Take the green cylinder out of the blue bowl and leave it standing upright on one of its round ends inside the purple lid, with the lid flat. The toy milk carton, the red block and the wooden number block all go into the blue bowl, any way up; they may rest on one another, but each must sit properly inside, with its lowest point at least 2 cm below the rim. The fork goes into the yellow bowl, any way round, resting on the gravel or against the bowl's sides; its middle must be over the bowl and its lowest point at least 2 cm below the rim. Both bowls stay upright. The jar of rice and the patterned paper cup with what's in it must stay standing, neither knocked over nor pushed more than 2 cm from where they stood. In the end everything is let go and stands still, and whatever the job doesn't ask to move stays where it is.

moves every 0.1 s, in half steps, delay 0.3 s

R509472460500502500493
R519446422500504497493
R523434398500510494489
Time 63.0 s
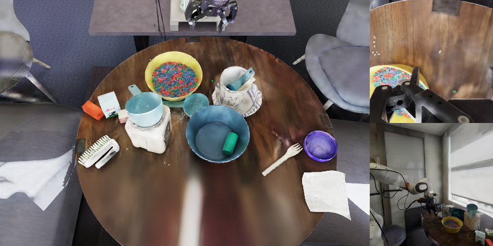C563 R516674419479597492596522516088e520584541

R528436391501516490494
R531448391504520487495
R526466415504518487500
R526470415506518486493
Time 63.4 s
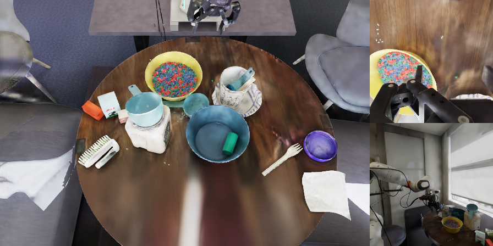C563 R518666410480597490597522513074e519584536

R526470413506520486493
R526464404504522484500
R523468418503520486500
R523474412503520486494
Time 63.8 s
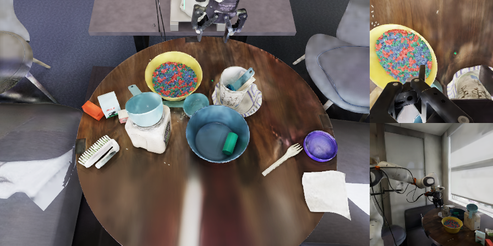C563 R520662398484598492599516505067e519584523

R525478408503522486494
R528478400503522483495
R523482415503518486500
R525490411503518486494
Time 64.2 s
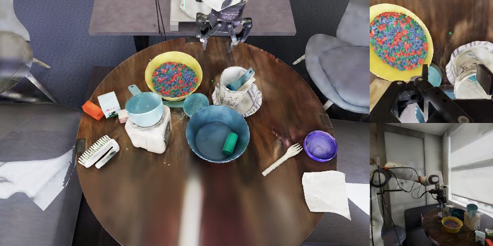C563 R523658387489599493599511496061e519586512

R525494408504520484494
R526496398503522483494
R525496414503518486500
R523504410502520484493
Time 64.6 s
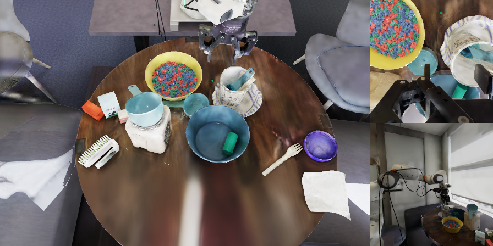C563 R525657375494600493599506487055e519589500

R525512408502520484493
R526516401502522482495
R522514417503518486500
R520524418503516486494
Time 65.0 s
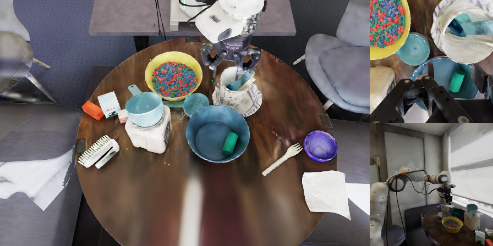C563 R528659364499600493598500478048e518595488

R520534418502516487494
R525540417500516486495
R523534429502514487500
R522536442501510490500
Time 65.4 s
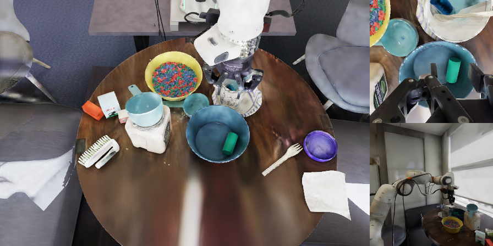C563 R530663353503600494595495470042e518603477

R520534455501506493500
R519530465501504496500
R517524472
R516518476
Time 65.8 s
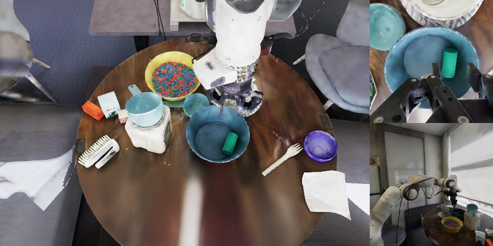C563 R531671344507600494593492465042e518611469

R513512479
R511510480
R510508482
R511508483
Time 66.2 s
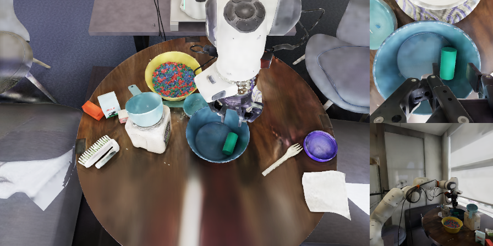C563 R532676342507600495593491465042e519615466

R510510482
R510506485
R510502485
R509496486
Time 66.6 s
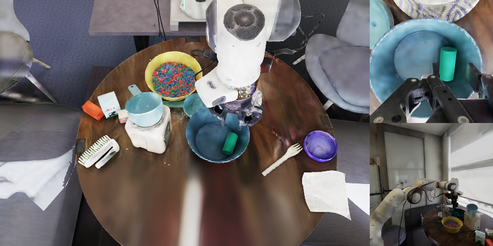C563 R532678341507600495593491465042e519617464

R507492487
R507492487
R507492490
R507494490
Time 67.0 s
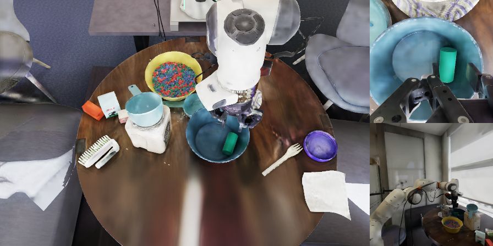C563 R533679340507600495593491465042e519618464

R506498494
hold
hold
hold
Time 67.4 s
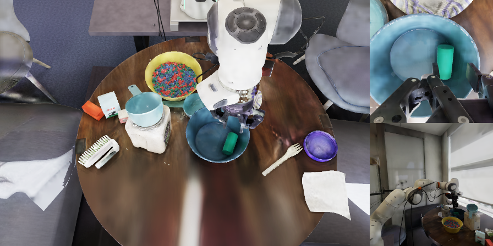C563 R534678339508600494593491464042e519619463

R499500504
R497498506
R497498506
R499498504
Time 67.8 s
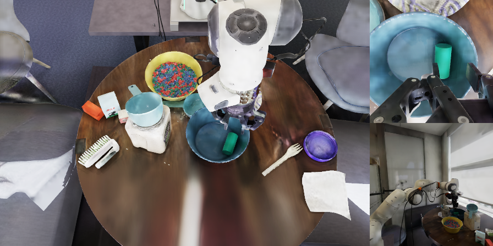C563 R534679338508599494593490464042e519619463

R499498504
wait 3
R501526499
R501550496
R501552496
R496562493
R492560494
R490550496
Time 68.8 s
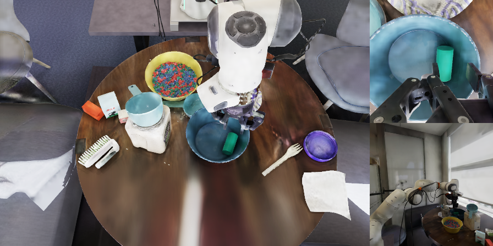C563 R534682339508600495593491464042e519620463

R490544499
R490536499
R489532500496496499500
R490528501496496499500
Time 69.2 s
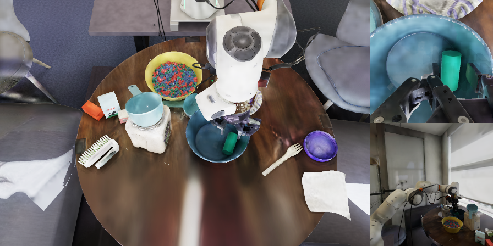C563 R533689339507600496593492463042e519620462

R490526501496496499500
R491524503496496499500
R489526506
R489524506
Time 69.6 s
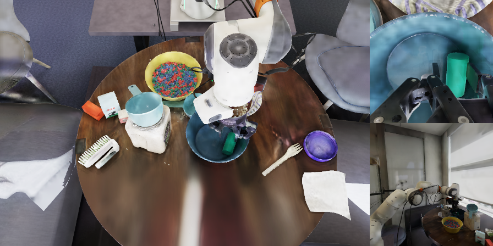C563 R532692338507600495592491463042e519620462

R491516506
R496510504496496499500
R497504503496496499500
R499502504496496499500
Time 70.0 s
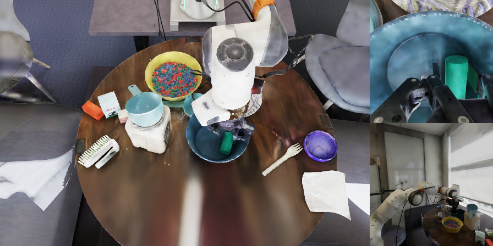C563 R531696338507600495592491463042e518620462

R499502504496496499500
R499502504496496499500
R499502507
R500502508
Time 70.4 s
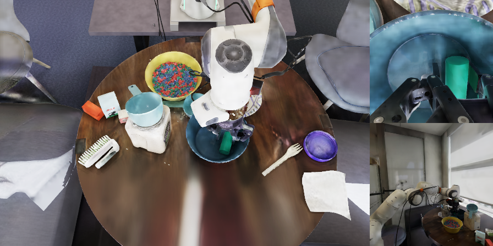C563 R530696338507600495592491463042e518620462

R501500507
R504500504
R506500500
R504502499
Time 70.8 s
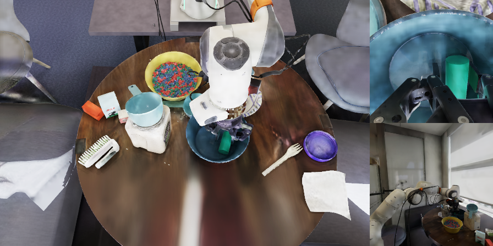C563 R530696339508599493593491464042e518618463

R503502497
R500502497
R499500496
R499500496
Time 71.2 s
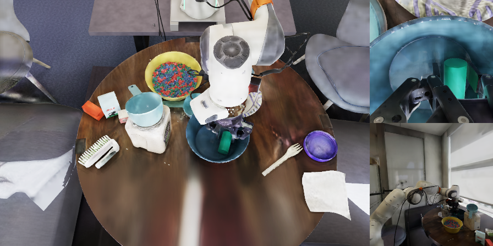C563 R530696339508599494593490465042e518618464

R499500496
R500500497
R500500497
R500500497
R500500497
R499500496
R499500496
R499500496
R500500497
R500500497500500500460
R500502497500500500460
R500502497500500500461
R500502497500500500470
R500502497500500500470
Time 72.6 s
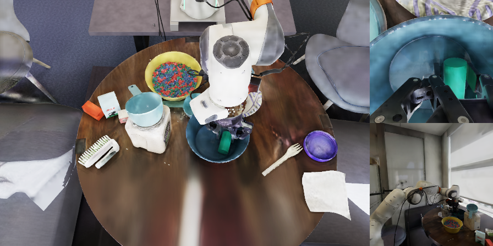C563 R530696339508599493593490465030e518618464

R500504497500500500470
R491456508
R481410521
R471374542503498500490
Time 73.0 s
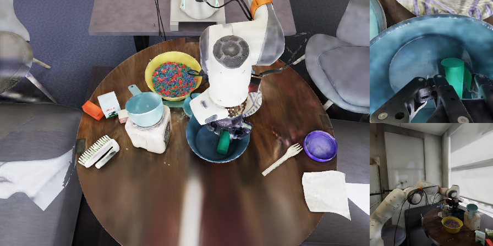C563 R530696339508599493593490465029e517617464

R463352562504496501490
R466368570510484513490
R473396569515474521490
R484440549513476521490
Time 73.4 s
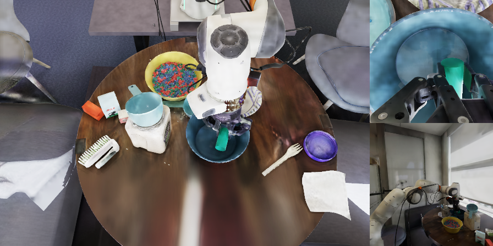C563 R526681341508599493593490465029e517615466

R491474528508484517490
R496496516506492511490
R493502513506496509490
R490500510504496507490
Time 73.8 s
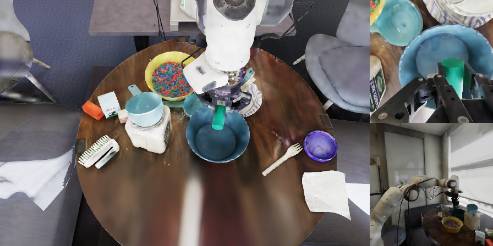C563 R524670347502600497596497473029e517611469

R489498508504498507490
R493496507
R497496503
hold
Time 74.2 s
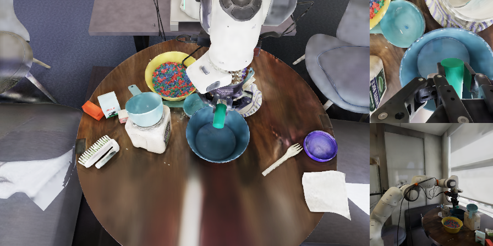C563 R524671348500600499597500475029e518611469

hold
hold
hold
hold
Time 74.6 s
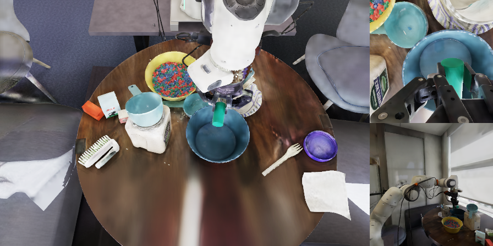C563 R524670349499600500597501475029e518612469

hold
hold
hold
hold
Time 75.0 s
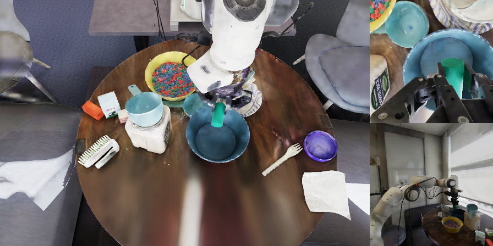C563 R523670348498600500597502475029e518612468

R494484511504488510490
R489466523511476520490
R487452530514466528490
R488444528515462533490
R490446527517460534490
R490448527517458534490
R493452527517458534490
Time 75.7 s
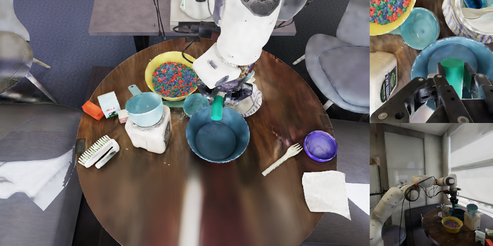C563 R522665353486599505598515488029e521613468

R497452528520458534490
R508456528520458534490
R521458527520458534490
R535470519520458534490
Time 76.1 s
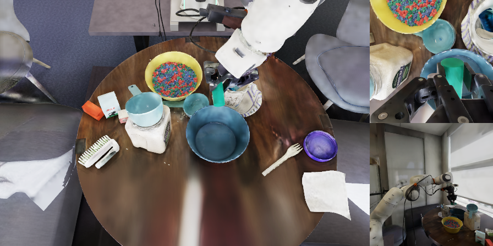C563 R521656359466594510594533510029e527614468

R544480516520458534490
R551490509520458534490
R552500502521458536490
R552508496521456536490
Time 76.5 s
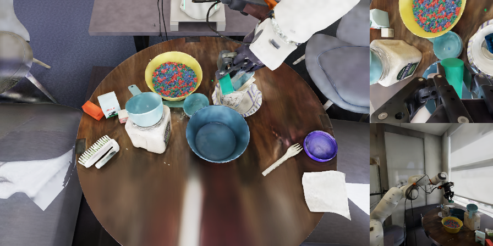C563 R526650363449585509583546532029e534614469

R551514492522456537490
R550516490522458537490
R547518490522458537490
R547518488522458537490
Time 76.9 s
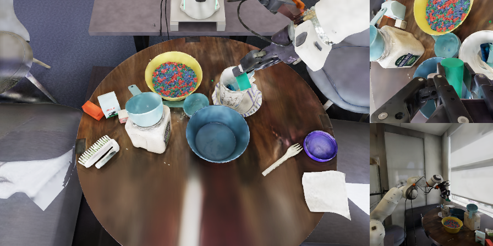C563 R536650363433574504564556552029e542616470

R547518488522458537490
R548520483522456537490
R548522478521456536490
R548524475521454536490
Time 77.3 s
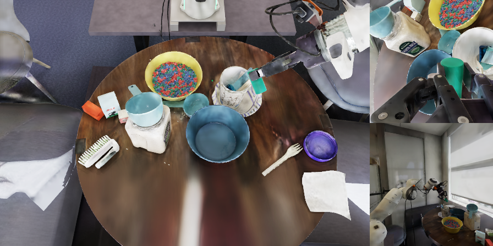C563 R546652362419558495539560570029e550620471

R547526473522454537490
R547526473522454537490
R548528472522454537490
R550528471524454536490
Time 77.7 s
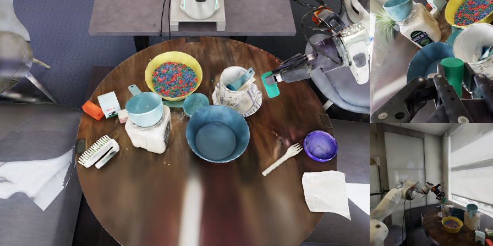C563 R554654360412545485516558580029e555621473

R550530471524454536490
R550530471524454536490
R550530471524454536490
R550532471525454537490
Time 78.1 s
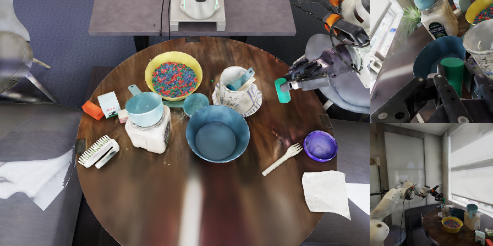C563 R563657357410531470489550586029e559621475

R550534474525454537490
R548534472525454537490
R548534472525454537490
R548534472525454537490
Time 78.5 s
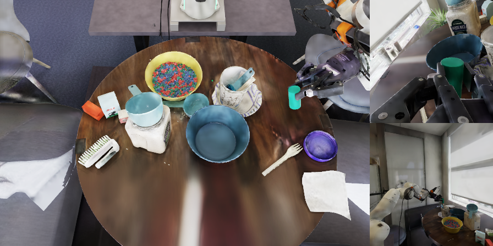C563 R571660353413518454463538585029e561621477

R548534472527454536490
R545534472527454536490
R545534472527456536490
R548540466522466526490
